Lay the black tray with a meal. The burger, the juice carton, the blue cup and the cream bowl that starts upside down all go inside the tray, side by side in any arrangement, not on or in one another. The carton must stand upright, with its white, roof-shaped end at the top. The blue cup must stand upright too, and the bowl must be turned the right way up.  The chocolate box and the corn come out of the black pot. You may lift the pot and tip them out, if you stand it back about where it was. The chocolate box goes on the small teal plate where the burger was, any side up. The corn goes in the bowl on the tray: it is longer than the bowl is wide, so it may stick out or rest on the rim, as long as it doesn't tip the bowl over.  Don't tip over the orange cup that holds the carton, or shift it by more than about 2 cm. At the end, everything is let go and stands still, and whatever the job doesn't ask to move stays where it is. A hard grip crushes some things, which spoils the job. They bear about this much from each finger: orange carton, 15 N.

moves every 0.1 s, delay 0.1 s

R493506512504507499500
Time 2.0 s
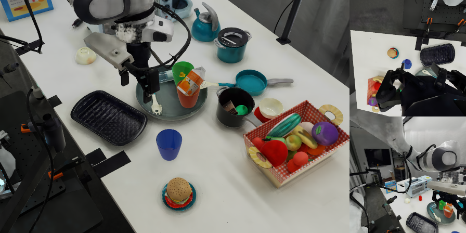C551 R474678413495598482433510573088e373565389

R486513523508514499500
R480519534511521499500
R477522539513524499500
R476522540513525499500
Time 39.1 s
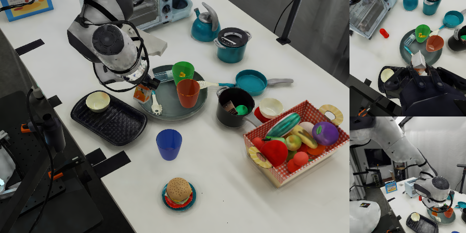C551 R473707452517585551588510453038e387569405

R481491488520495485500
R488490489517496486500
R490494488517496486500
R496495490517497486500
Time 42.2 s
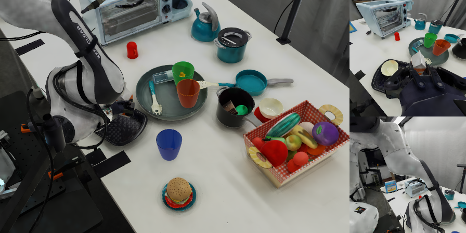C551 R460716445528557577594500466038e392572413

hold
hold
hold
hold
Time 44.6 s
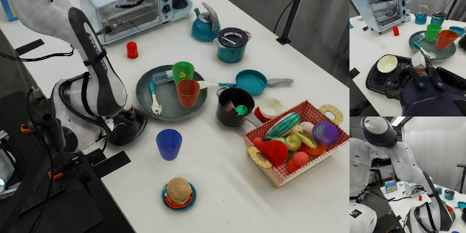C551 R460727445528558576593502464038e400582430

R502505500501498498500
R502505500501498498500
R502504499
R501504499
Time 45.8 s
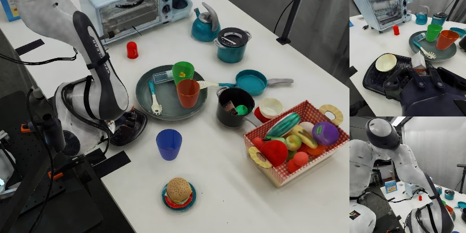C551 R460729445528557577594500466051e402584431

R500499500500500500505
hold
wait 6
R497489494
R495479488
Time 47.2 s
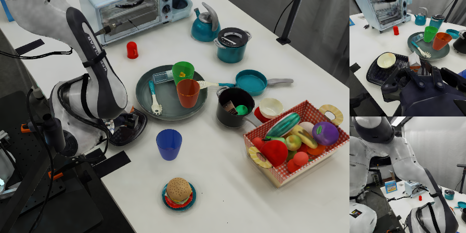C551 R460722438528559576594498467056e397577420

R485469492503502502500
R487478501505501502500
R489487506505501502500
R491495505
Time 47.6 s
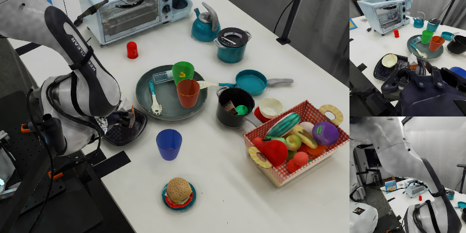C551 R458714435529557577594499465056e392569403

R493500503
R495501501
R497501500
hold
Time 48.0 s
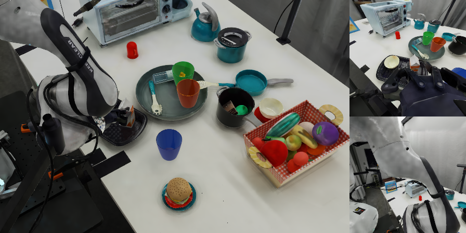C551 R457714436528557577594500466056e391569400

hold
hold
hold
hold
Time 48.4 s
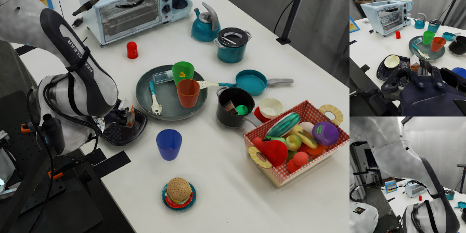C551 R457714436528557577594500466056e391568399

hold
hold
R508501490493497500500
R515501479485495499500
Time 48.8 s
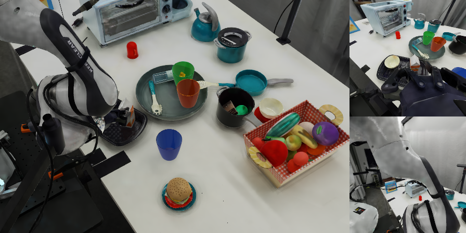C551 R456715435527559576594500466056e391568397

R524499472480493499532e493496469
R531495472479493498532
R533494472479492498528
R532496470479492499518
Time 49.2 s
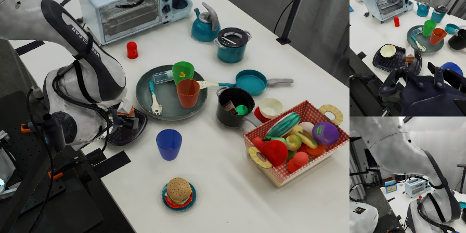C551 R462716426522573564596494474074e390568392

R529498469478491501509
R527501468478491502500
R526503468477490503500
R525505466476490503500
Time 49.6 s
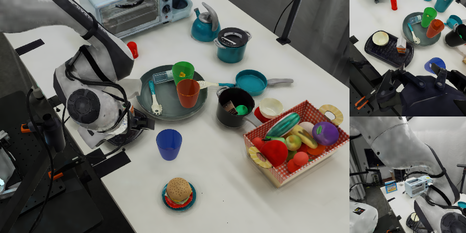C551 R472714416517586547598488486088e389568393

R524508464475489505500
R523510462474489506500e517517574
R523511460473488508500e520523582
R522511460473488509500
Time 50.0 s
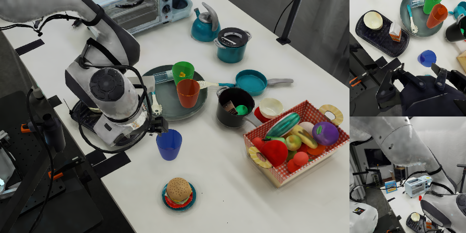C551 R480713406513595529599487500088e392570403

R521511461473488511500
R520512460473488512500
R521513457480491511500
R522514455486494509500
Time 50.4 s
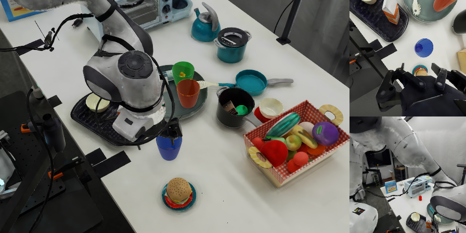C551 R489713396507600507599492513088e397575418

R521514457492497508500
R513514467496497507500
R510513475498497507500
R508514482499497507500
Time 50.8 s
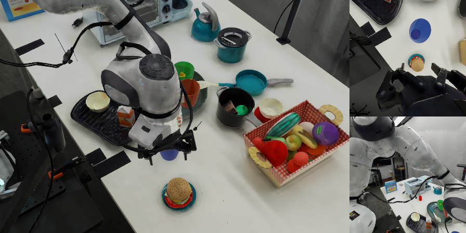C551 R496713385505600500599495513088e403581424

R507514486500496506500
R505515488500496506500
R502516491501496506500
R500517494501497506500
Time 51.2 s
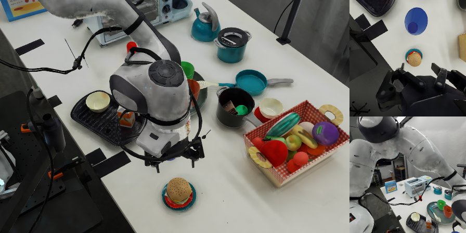C551 R500713380505600499599495513088e407583423

R499517496501497506500
R498517497501497506500
R498517497502497506500
R497518497502496506500
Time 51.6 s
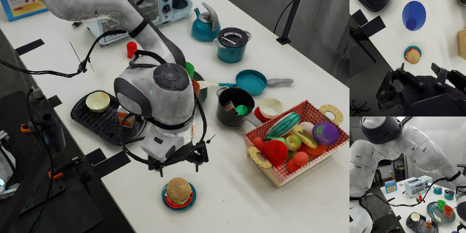C551 R503713376505600498599495513088e410584423

R496518500502497506500
R494518502502497506500
R493518505502497506500
R492518506502497506500
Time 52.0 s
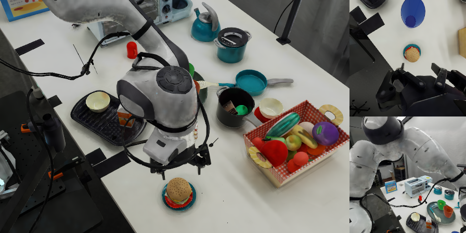C551 R504712375505600498599495513088e411585423

R492518506502497506500
R491518506502497506500
R493515504502497505500
R496511501501498503500
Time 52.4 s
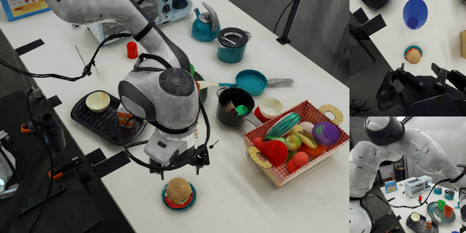C551 R502716376501600500599499515088e412586424

R499505500
hold
R501498501
R500497502
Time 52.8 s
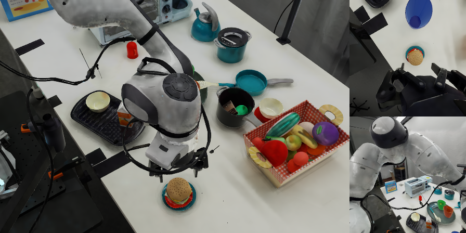C551 R502718376500600499599501517088e414588425

R499498501
R499498501
R499498501
R499498501
R499498501
R499498501
R499498501
R498498501
R498499501
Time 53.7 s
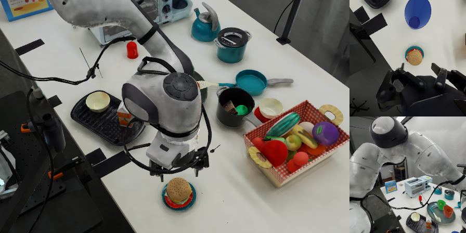C551 R502717376500600500599500517088e414588425

R498500500
R497501500
R497501500
R498501500
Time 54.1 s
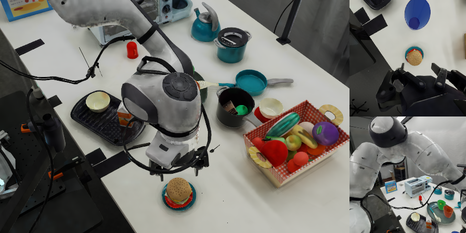C551 R502717376500600501599500516088e414588424

hold
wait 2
R500515500
R500527499
R501535498
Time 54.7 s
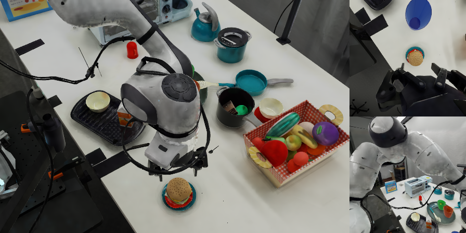C551 R501719377500600502599500516088e414588424

R502530495
R503529492
R504527492
R506522493
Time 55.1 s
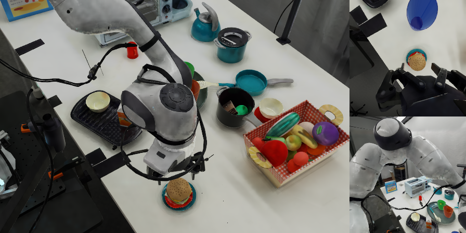C551 R500726378500600502599500516088e417590424

R506521493
R507520493
R508520493
R508517493
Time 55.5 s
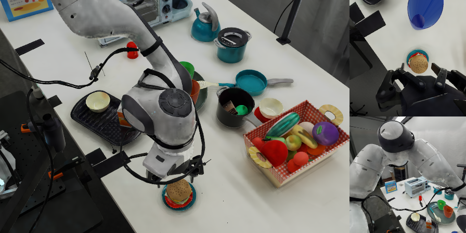C551 R499729378500600502599500516088e419592425

R508517492
R508518493
R508519493
R507520493
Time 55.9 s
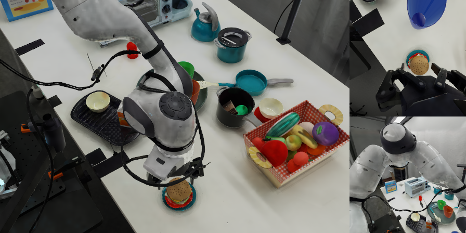C551 R500731378500600502599500516088e420594425

R507517492
R507514492
R507512493
R507511493
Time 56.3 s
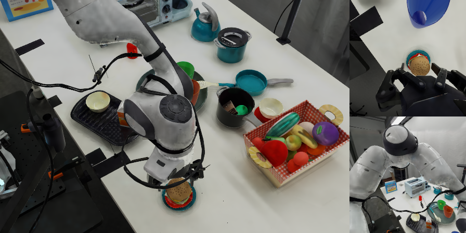C551 R500733377500600502599500516088e422596425

R505510494
R503507495
R502504497
hold
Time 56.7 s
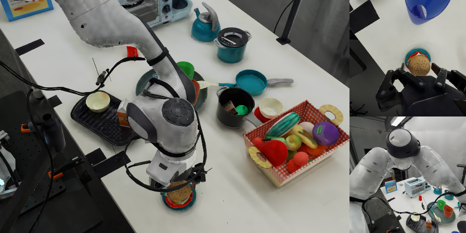C551 R501736376500600500599500516088e423598426

hold
R500498502
R499498502
R499498502
R498498502
R498498502
R498498502
R498498502
R498498502
R498498502
R498498501
R498498501
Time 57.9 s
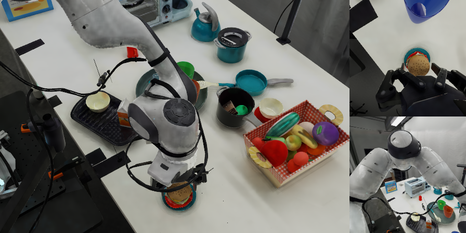C551 R502736376500600500599500517088e424598426

R498499501
R498500500
hold
hold
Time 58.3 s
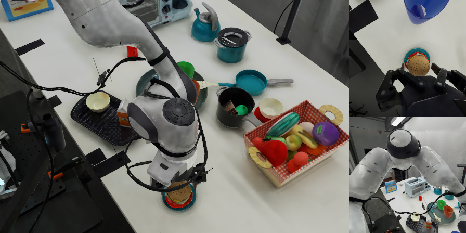C551 R502736376500600500599500516088e423598426

R499500500500500501461
R500500500500500501461
R500500500500500501465
R500500500500500501476
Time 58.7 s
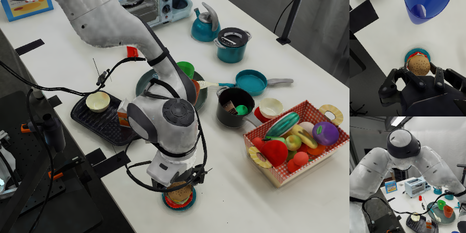C551 R501736376500600500599500516064e423598426

R500500500500500501485
R499501500499500501486
R499501500499500501486
R499501500499500501486
hold
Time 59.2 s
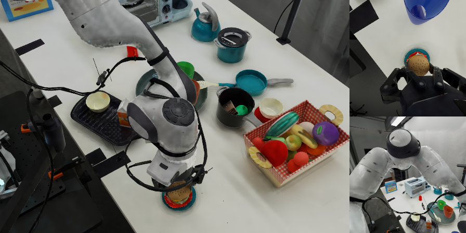C551 R501736376500600500599500516063e423598426

hold
hold
hold
hold
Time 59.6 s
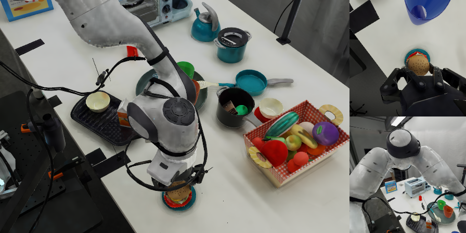C551 R501736376500600500599500517063e423598426

hold
hold
hold
R500501498
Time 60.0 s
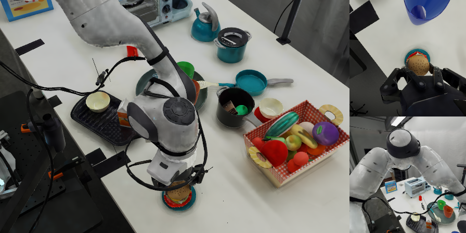C551 R501736376499600500599501516063e423598426

R500501498
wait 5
R494487501500498500490
R488474503500496500490
R475469509501492500490
R465468519502489499490
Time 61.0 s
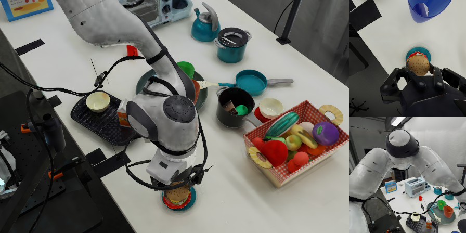C551 R500732374498600496598502519063e420596428

R456470526504487499490
R464478523505489498490
R464480525506489497490
R463481527505487497490
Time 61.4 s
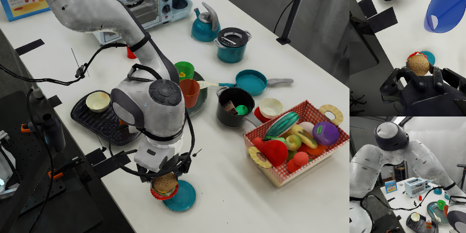C551 R489727379497600496596504528063e411588428

R460479529505485497490
R469483527505488497490e462461467
R468485531506488497490
R466486532506488497490
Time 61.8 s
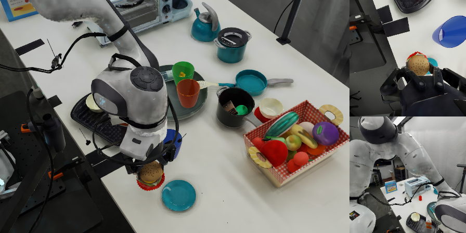C551 R480723384497600495592505539063e401581426

R463484536506487497490
R471489533507491497490
R470492537508491497490
R469494537507490498490
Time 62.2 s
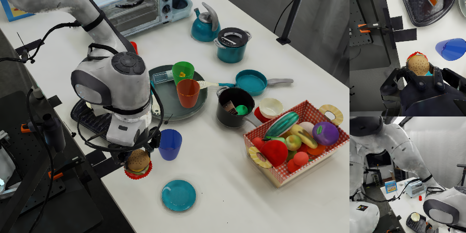C551 R472718390498600494588505548063e391575421

R466493539506488498490
R474498533505491498490
R474499532504489498490
R474498532503489498490
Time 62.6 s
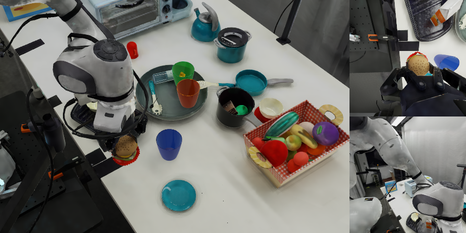C551 R462716400498600498582503557063e379571419

R472495533503487498490
R479496524501489498490
R479495524500488498490
R478495526500488498490
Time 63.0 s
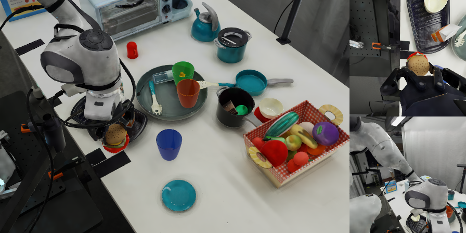C551 R454715409499600499576502565063e369571421

R475495532501486499490
R481497524501489499490
R482498526501489499490e467509511
R482499529502488499490e469509509
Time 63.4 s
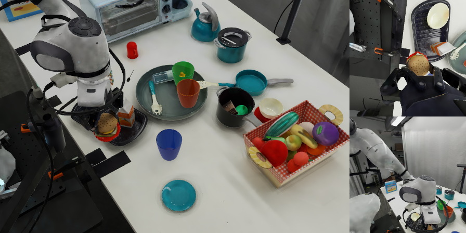C551 R447714418499600498569502572063e358573424

R480500536502486499490
R485501528501489498490
R490505530501489498490
R494508530501489499490
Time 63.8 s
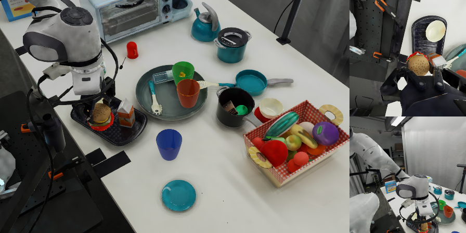C551 R442713427499600498561502580063e351575426

R497510532502489500490
R500509533503490499490
R503507528504492499490e513498501
R506510523504494499490e521496501
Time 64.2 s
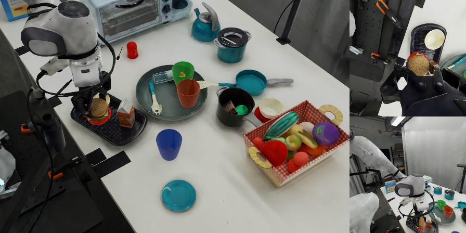C551 R440715433499600496554504584063e349576427

R509513517504496500490
R510514514504496500490
R510513513505497500490
R509512514506497500490
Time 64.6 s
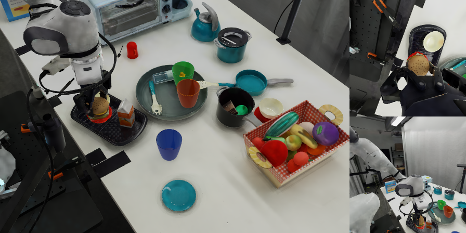C551 R440718436500600494551505586063e352577429

R509511515506497500490
R508511515506497500490
R507509515506497500490
R506506513506497500490
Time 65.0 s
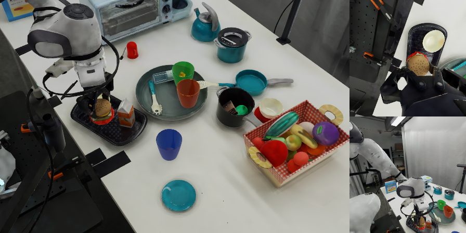C551 R441721437500600495550505587063e356576430

R505504512506497500490e518495494
R505502511506498500490e515495494
R505502510505498500490
R504501510505498500490
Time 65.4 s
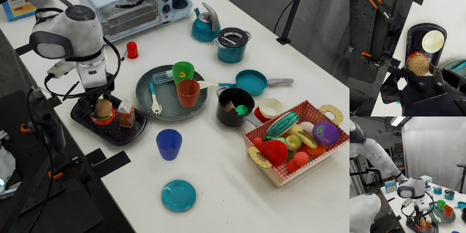C551 R442722438500600496549504587063e358576431

R504501509505498500490
R503501508505498500490
R502501506504499500490
R500501504
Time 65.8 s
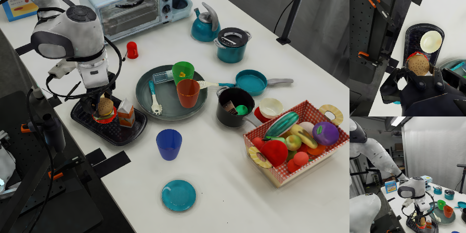C551 R443722440500600499548501588063e360575430

R499500502
hold
hold
hold
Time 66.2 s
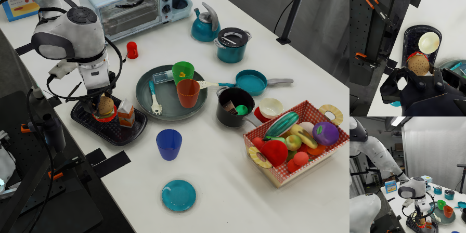C551 R443722441499600501548499588063e362574428

R500500498
R500500498
R500500498
R500500498
R500500498
R500500498
R500500498
R500500498
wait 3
